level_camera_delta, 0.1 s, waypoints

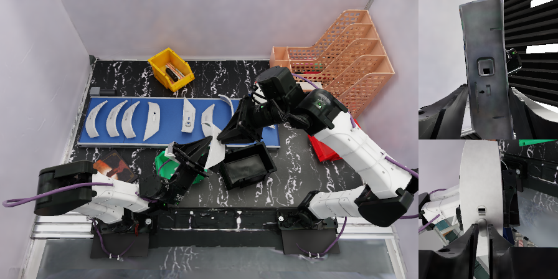R 43 602 343, -74 66 13, 63 75 -18, 8. L 18 622 332, 53 -37 76, -66 -74 10, 48. Camera 946, 1 87 49, 100 -1 0

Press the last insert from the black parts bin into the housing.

R504491496500499503492 L498495500501501498457
